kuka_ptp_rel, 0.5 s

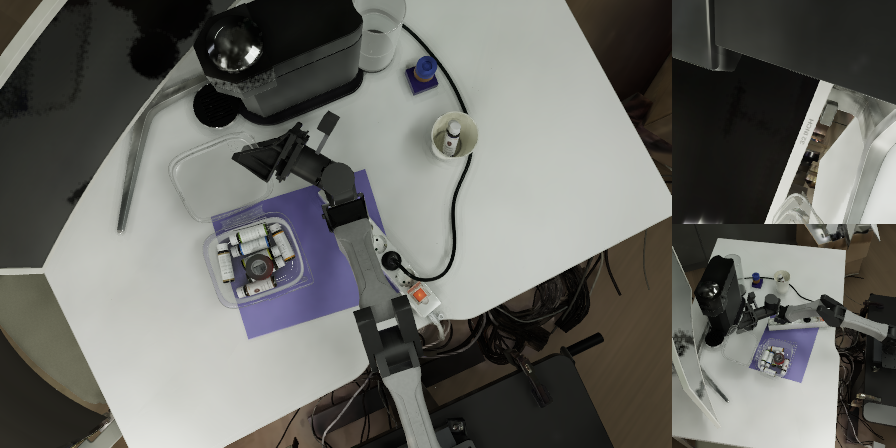R joints -7 169 132 44 -43 75, 693 60 127, 80 59 9, 27 -22 -94, 74. Camera 442 -9 1303, 5 -3 -100, -42 -91 0

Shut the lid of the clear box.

PTP_REL {A1 -0.23, A2 -0.55, A3 -0.11, A4 2.20, A5 -0.62, A6 0.41}
